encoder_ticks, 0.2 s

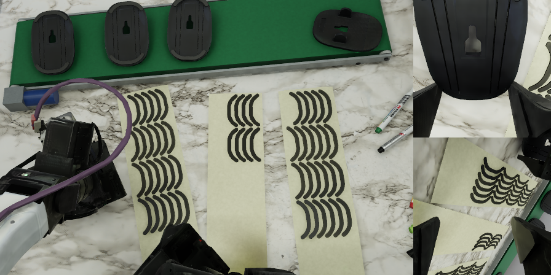R joints 83 97 62 -15 13 -61, 122 107 96, 30 60 -75, 54 54 65, 87. L joints -10 71 35 -33 -13 -33, 227 288 31, 38 16 -91, 41 -91 1, 80. Camera 4 0 852, 38 10 -92, 4 -99 -9
2993,3156,2750,1879,2196,1349,87,1932,2852,2447,1670,1903,1673,80

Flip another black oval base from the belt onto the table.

3008,3192,2754,1892,2227,1334,87,1931,2869,2418,1711,1888,1674,61
